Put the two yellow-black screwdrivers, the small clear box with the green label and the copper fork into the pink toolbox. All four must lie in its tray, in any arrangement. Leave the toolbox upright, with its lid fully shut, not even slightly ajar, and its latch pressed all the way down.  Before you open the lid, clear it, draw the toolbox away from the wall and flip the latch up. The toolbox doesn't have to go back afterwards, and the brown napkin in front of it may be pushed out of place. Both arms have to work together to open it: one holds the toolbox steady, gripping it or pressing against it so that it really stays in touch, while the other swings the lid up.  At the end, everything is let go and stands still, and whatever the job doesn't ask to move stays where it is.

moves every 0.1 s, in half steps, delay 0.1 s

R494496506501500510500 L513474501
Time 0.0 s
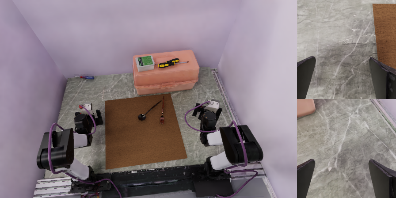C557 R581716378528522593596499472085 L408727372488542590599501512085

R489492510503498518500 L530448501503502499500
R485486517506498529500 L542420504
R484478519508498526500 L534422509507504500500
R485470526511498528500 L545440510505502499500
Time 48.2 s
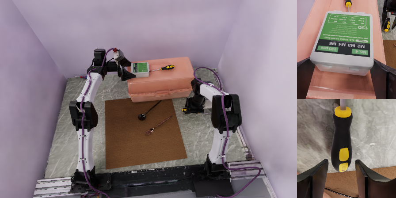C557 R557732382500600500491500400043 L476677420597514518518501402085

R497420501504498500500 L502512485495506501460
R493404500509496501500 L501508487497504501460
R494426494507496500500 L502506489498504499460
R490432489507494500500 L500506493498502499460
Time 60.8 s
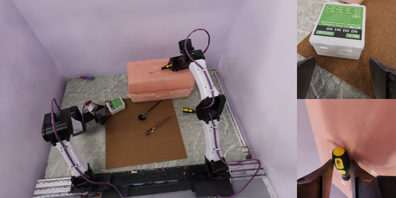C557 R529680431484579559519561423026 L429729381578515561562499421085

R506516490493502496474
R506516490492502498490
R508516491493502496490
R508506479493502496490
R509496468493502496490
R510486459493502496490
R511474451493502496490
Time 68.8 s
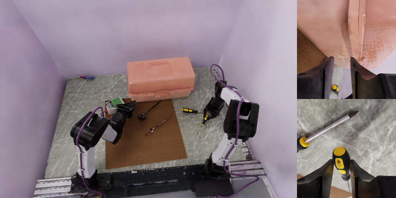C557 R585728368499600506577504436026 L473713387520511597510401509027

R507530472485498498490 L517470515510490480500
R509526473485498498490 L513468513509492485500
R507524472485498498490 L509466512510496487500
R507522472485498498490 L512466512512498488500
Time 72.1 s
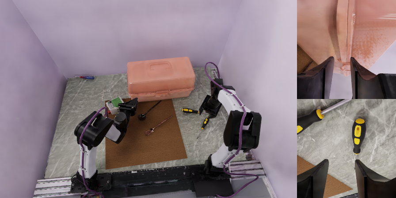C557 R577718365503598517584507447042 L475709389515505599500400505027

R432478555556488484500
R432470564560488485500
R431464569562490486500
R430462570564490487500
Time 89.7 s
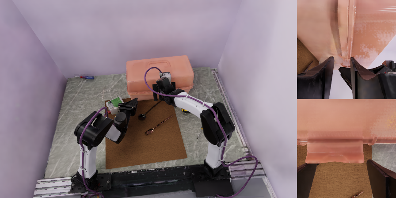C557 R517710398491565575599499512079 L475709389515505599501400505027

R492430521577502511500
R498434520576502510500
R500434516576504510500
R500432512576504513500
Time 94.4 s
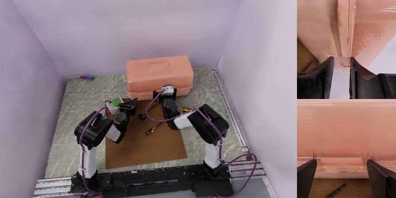C557 R516701402487501599599500513079 L475709389515505599501400505027

L516500524500504500500
R500498500500500500471 L522498534
R500498500500500500471 L526498539500506500500
R500498500500500500478 L526500531499506502500
R502492501500500500483 L523504523497508501500
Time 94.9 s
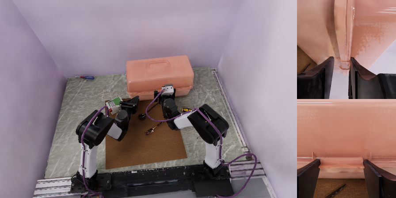C557 R516701402487501599599500513068 L477708393515504599500400504027

R502486501500500500483 L521504519497506501500
R501480503500500500483 L519506518497506501500
R501474503 L519502518499506502500
R501470503 L521500519500506500500
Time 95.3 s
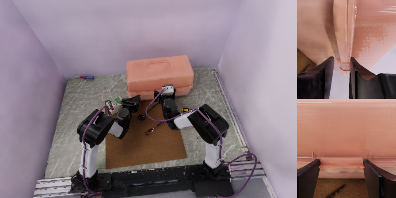C557 R515701402487501599599500513068 L479709395517505598500400505027

R501468503 L518500517500506500500
R502468501 L515500514
R502468501 L511500509
R502468501 L509498508
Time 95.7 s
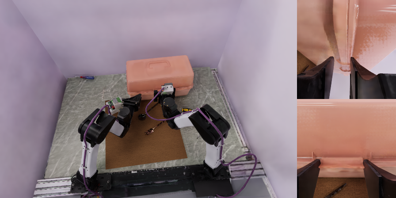C557 R515701402487503599599500513068 L481709397518505598500400505027

R502468501506500501490 L509498508
R502468501506500501490 L509498508
R502468501506500501490 L508498507
R502470501507500500490 L503500502
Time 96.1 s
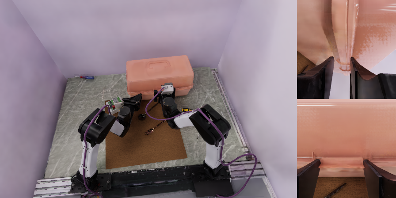C557 R515701402487504599599500513068 L481709398519505598500400505027

R502470501509500501490
R499474502509500501490
R499480502506500501490
R499482502506500501490
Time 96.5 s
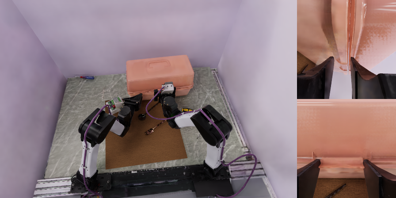C557 R516699402487504599599500513068 L482709398520505598501400505027

R499484502506500501490
R499486502
R499490502
R499494502
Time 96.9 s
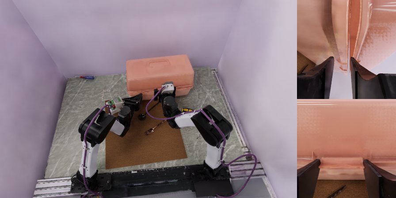C557 R516697402487502599599500513068 L482709398520505598501400505027

hold
hold
hold
hold
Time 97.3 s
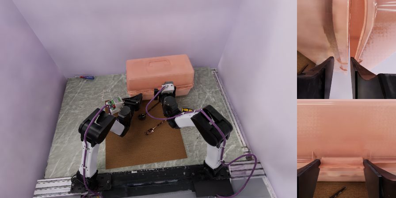C557 R516696402487500599599500513068 L482709398520505598501400505027

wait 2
L487500506500496500500
L479500508
L472500511500494500500
L479500508
L485500505
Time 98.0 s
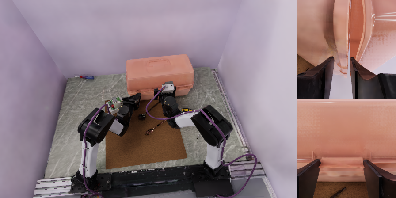C557 R516696402487500599599500513068 L479709399517505598500400505027

L489500503500498500500
L486500503500496500500
L483500506
L483500506
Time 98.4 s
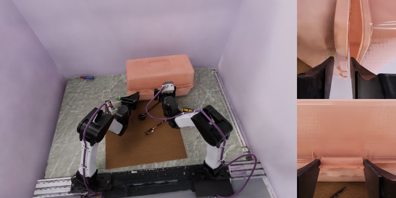C557 R516696402487500599599500513068 L477709400516505599500400505027

L486500503
L495500501
hold
L505500496
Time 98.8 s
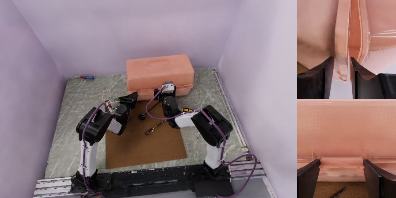C557 R516696402487500599599500513068 L474709401514505599500400505027

L505500496
L505500496
L504500498
L504500498
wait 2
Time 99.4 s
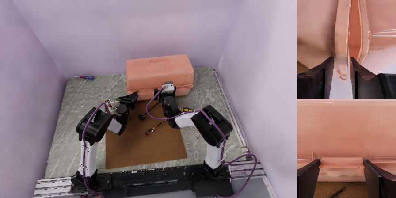C557 R516696402487500599599500513068 L475709401514505599500400505027

hold
L501500498500498500474
L501500498500498500474
L501500498500498500483
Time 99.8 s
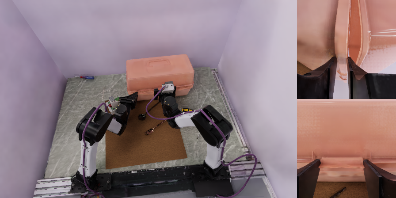C557 R516696402487500599599500513068 L475709401515505599500400505016

L498500499500498500487
L497500501500498500487
L496500500500498500486
R499490502494500499490 L498492499496498500490
R500478504489500498490 L498484499491498499490
R500472504485500498490 L498478499485500498490
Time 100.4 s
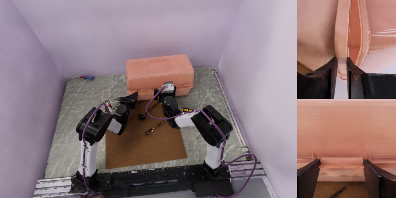C557 R515697402487501599599500513068 L474709401514505599500400505015

R501464503485502498490 L499472497482500499490
R506468494488502497490 L503476490485502498490
R508476486491502499490 L505482487488504500490
R512488477494504499490 L509488482494506499490
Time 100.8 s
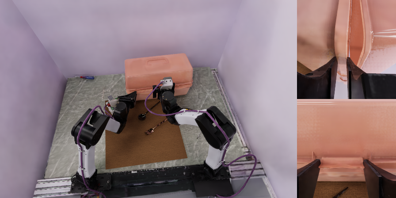C557 R514693404486507599599500514068 L473707401512511599500401512015

R513494470496504500490 L509490477496506500490
R513498470 L509492477500506500490
R517504471502506501490 L508492479
R519514472504506500490 L507494484507504500490
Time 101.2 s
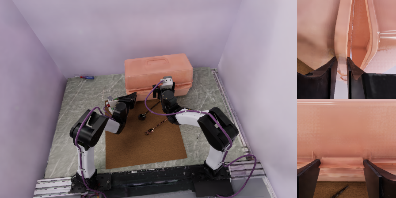C557 R514692403486508599599500514068 L473708400512514598500401514015

R519520472507506500490 L511498486510504499490
R519522476511508502490 L509498489514504499490
R519524479511508502490 L509500493516504500490
R518528481511508502490 L509500496518504501490
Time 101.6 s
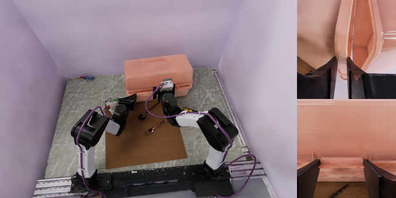C557 R514692401485505599599500515068 L473709398513512598500401512015

R518526481508508502490 L509500496513504501490
R517522482504508500490 L509498496510504503490
R519518483502508501490 L509500496505504503490
R519518483500508500490 L509500496
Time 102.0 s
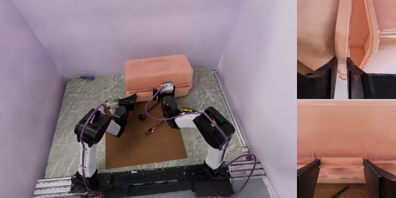C557 R514694400485500599599500515068 L473709398513507599499400507015

R519518483500508500490 L509500496
R519520483498508499490 L509500496
R516520484498506499490 L507500497
R513518489497506498490 L504500498
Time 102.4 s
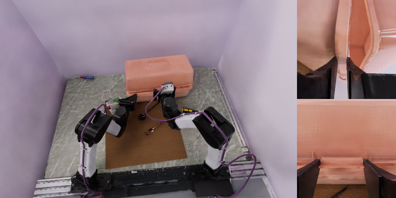C557 R515694400487499599599500513068 L474709398514506599500400506015

R509514493
R505510499
R504506500
R504506500
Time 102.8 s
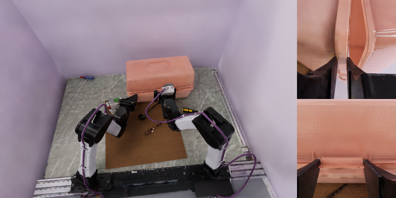C557 R515695398488499599599500512068 L475709397515505599500400505015

R504506500
R504506500
R504506500
R504506500
R504506500
R504506500
R503504499
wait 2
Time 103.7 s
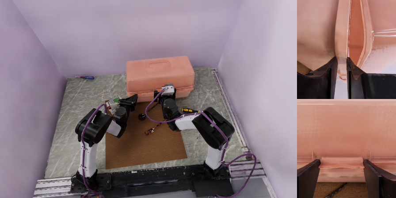C557 R515696398488500599599500512068 L475709397515505599500400505015

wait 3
R502482504
R501466505
R500436516
R496404526
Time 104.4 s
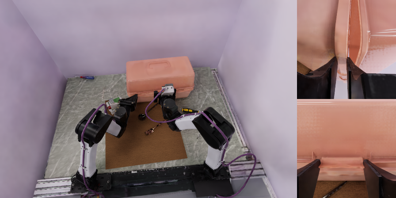C557 R516697398488502599599500512068 L475709397515505599500400505015

R493382535506498501490
R491368546509498501490
R490366557511498502490
R489374561509496501490
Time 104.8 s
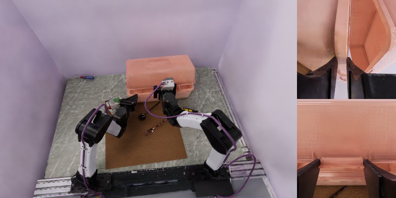C557 R515686400490504599599499510068 L475709397515505599501400505015

R491386569506496501490
R492402572502494501490
R491414569502494501490
R490420576502494501490
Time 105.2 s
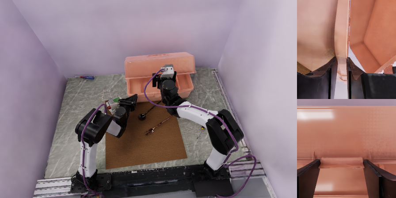C557 R514671408490501600600499510068 L474709397515505599501400505015

R489426582502494501490
R489430584502494501490
R489440589502494501490
R488448591500494500490
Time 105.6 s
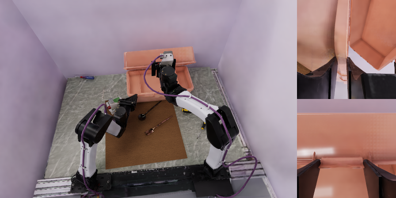C557 R513660419490500600600499510068 L474709397515505599501400505015

R487454588
R487464585500494500490
R488474574497494501490
R489482566497494501490
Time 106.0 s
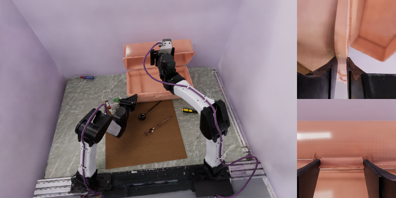C557 R512653431491499600600499509068 L474709397515505599501400505015

R491486558497494501490
R492490549497494501490
R491494534497494501490
R493496531499494502490
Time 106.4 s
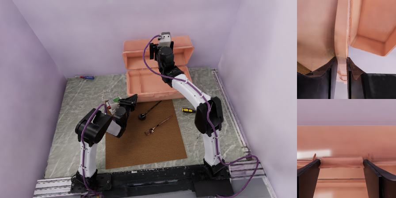C557 R511651439491500600600499509068 L474709397515505599501400505015

R493498528499494502490
R493498531500494500490
R492498533500494500490
R493498531500494500490
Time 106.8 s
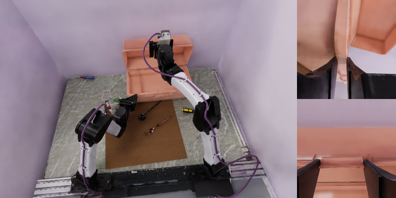C557 R511650441491500600600499509068 L474709397515505599501400505015

R493498531499494502490
R493500524499494502490
R493500519499494502490
R495502513499494502490
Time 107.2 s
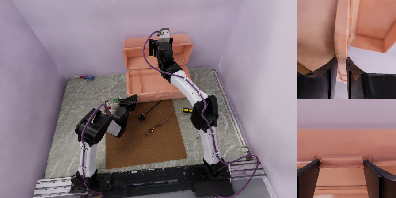C557 R510650444491500600600499509068 L474709397515505599501400505015

R495502513499494502490
R495502513499494502490
R495502513499494502490
R494502510500494500490
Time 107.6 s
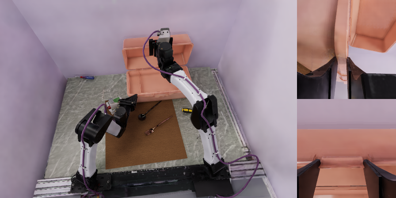C557 R510650444491500600600499509068 L474709397515505599501400505015

R494502506500494500490
R495502504500494500490
R496502502500494500490
R496504502
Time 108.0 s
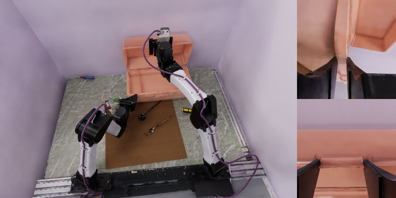C557 R510650445491500600600499509068 L474709397515505599501400505015

R496504502
R496504502
R497504501
R497504501
R496504500
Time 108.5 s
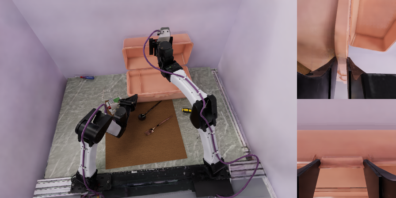C557 R510650445490499600600500510068 L475709397515505599500400505015

R496504500
R496504500
R496502500
R496504500
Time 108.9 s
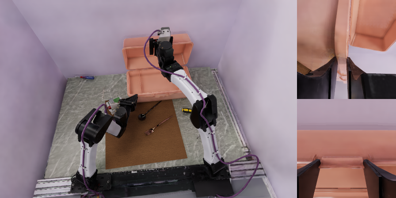C557 R510649446489499599599500511068 L475709397515505599500400505015

R497504498
R496502514 L502500497
R495502527 L501500494
R494500541 L502500492
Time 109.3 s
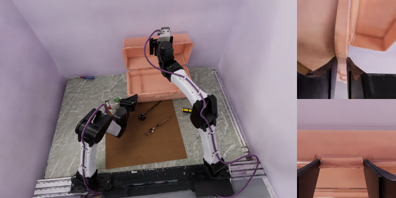C557 R510649446489499599599500511068 L475709397515505599500400505015

R494502541 L499500490
R495504525 L498500492
R493504508494500499490 L498500492
R494504499494500499490 L497500493
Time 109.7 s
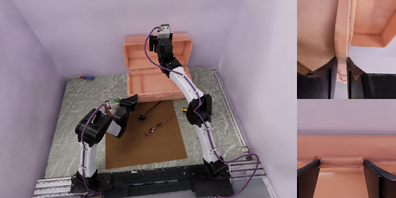C557 R510649453489498599599500511068 L475709397515505599500400505015

R495504497 L497500493
R495504497496500500514 L497500493
R495504497496500500512 L497500493
R495504497496500500511 L498500496
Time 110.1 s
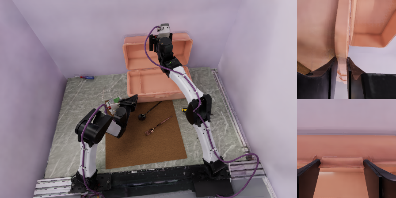C557 R510649453489499599599500511073 L475709397516506599500400506015

R499504497
hold
hold
R501498470 L498500499500498500519
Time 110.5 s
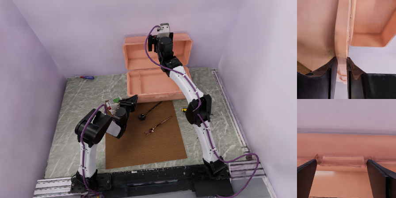C557 R510649453487500599599499513079 L475709396516506599500400506015

R504492442 L498500499500500500519
R520502419497506501500 L498498480503506511518
R529484403500508504500 L500486465510514518500
R524436412513508510500 L500480461512518519500
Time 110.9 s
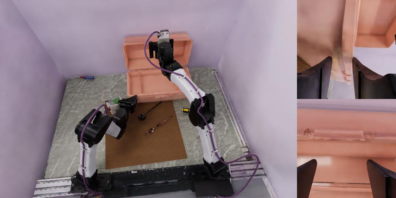C557 R512662447489512599599496511079 L474711395515508599504400508033

R532422419517512515495 L508478463514522523500
R542436425516516516495 L521460473520526521500
R548470426508516514500 L523446477524526519500
R551492426502518513500 L526442480525528520500
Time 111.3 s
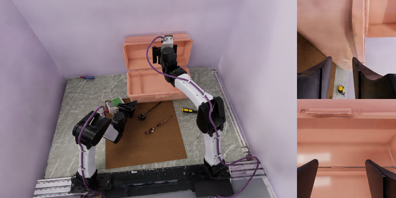C557 R517661436493514599600498507075 L474715388521512597519402508033

R550496427500518512500 L526444483524528522500
R549496429500518512500 L525448485523528520500
R553496427500518512493 L525454485522526522500
R554500425498518511493 L524462484518526525500
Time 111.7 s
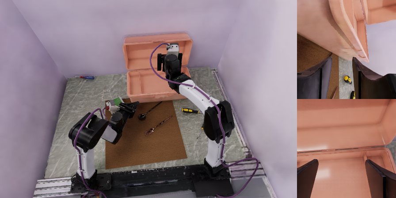C557 R524668427500521598600500500074 L477711384531509595531405499033

R555504428497518510494 L523468486515526525500
R556510429495520509500 L522472483514526527500
R559520428493520508500 L523472481516528528500
R559526428491520507500 L522476483514526527500
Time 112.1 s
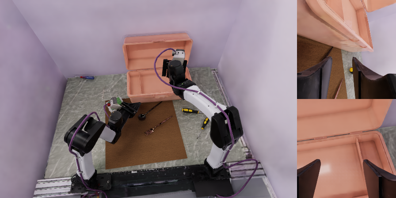C557 R531671418506526596600503493067 L480708382539509592543410490033

R560530426490520506493 L523478481514526527500
R560530426490520506493 L523478481514528527500
R560528431491518504495 L523478481512526526500
R565532429491520504500 L527476479512528526500
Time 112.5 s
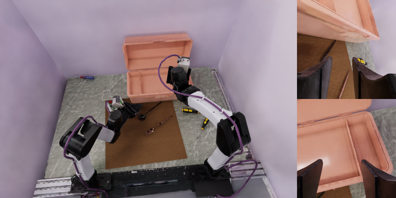C557 R537678408511534593599505486061 L482707379547512588555418481033

R568536429489520503500 L528476480514528527500
R565534434491520504500 L530476481513528524500
R566538432489520503494 L532476482515528525500
R567540430489522503494 L535472481514530527500
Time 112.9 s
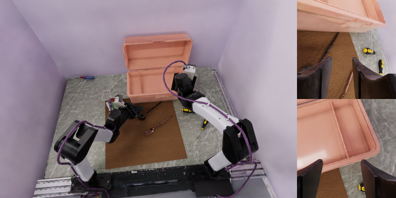C557 R544684399517541590598505479060 L483708376553517583564428474033

R562538435489520503495 L535468484514528523500
R564540431487520502500 L538462483516530524500
R565542429487520502500 L539462486518530525500
R561540436488518500500 L536464486517528522500
